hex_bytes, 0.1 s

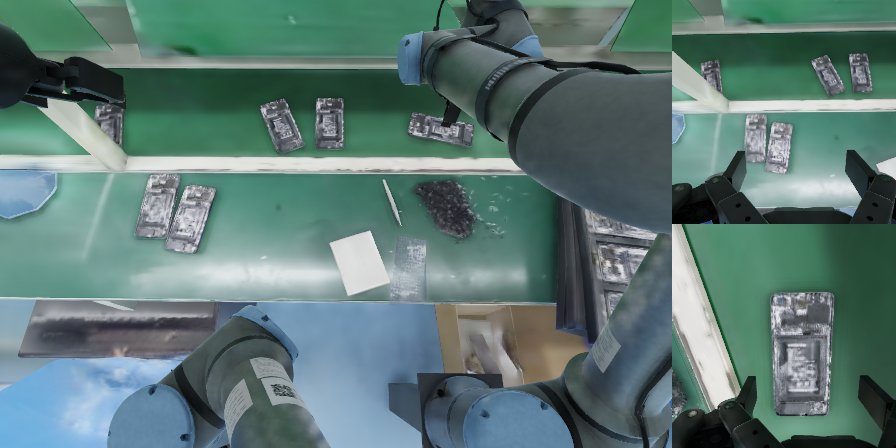R 268 686 588, 0 100 0, 25 0 97, 87. L -303 332 303, -1 88 47, 100 2 -1, 88. Camera 749, 0 92 39, 100 1 0

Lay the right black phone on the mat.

7FE7FE80B800800800000800800800800800800000
